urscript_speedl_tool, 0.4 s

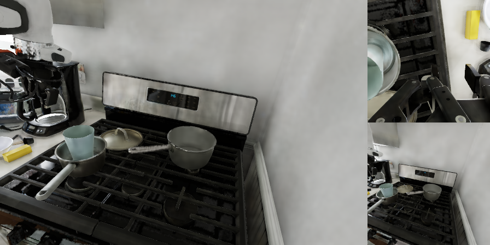R -443 264 552, -17 98 5, -90 -18 40, 41. Camera 486, 5 43 90, 99 -11 0

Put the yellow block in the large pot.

speedl(in_tool([0.002, 0.127, 0.123, -0.05, 0.09, -0.04]), a=5)
rq_move(139)
